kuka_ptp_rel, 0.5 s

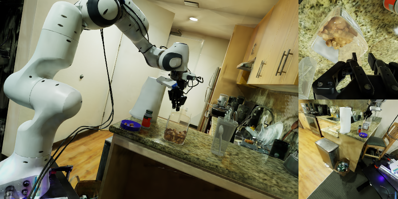R joints 33 8 -37 -107 8 132 4, 670 -22 167, 32 0 -95, 19 98 6, 30. Camera -205 -668 351, 70 69 -16, 71 -66 26

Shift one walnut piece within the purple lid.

PTP_REL {A1 1.77, A2 -0.85, A3 0.51, A4 7.14, A5 -1.57, A6 -13.69, A7 3.14}
GRIP(30.1)
